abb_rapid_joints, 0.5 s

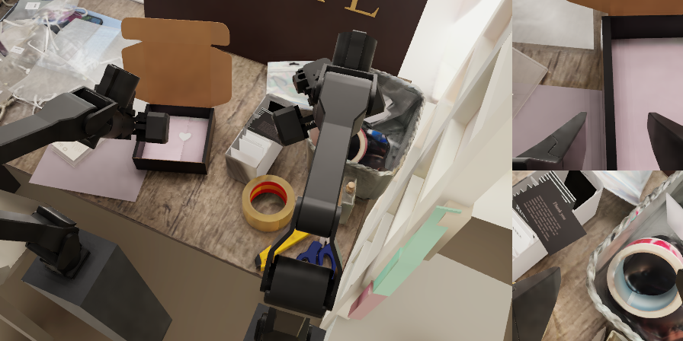R joints 6 89 86 -56 -10 -33, 380 -158 220, 48 23 -85, 63 -76 16, 70. L joints -9 69 41 -31 -13 -22, 294 223 97, 54 14 -83, 27 -96 1, 35. Camera -137 -240 882, 47 19 -86, 38 -92 0
T_ROB_R: MoveAbsJ [6.3,89.4,86.2,-56.1,-9.7,-32.9], vmax, fine, tool0;
T_ROB_R: g_MoveTo 70.2;
T_ROB_L: MoveAbsJ [-9.3,68.6,41.1,-31.0,-13.3,-21.6], vmax, fine, tool0;
T_ROB_L: g_MoveTo 35.4;

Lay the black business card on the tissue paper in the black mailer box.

T_ROB_R: MoveAbsJ [8.6,95.1,90.7,-59.9,-9.8,-40.2], vmax, fine, tool0;
T_ROB_R: g_MoveTo 70.1;
T_ROB_L: MoveAbsJ [-9.8,69.8,40.5,-30.6,-13.8,-23.3], vmax, fine, tool0;
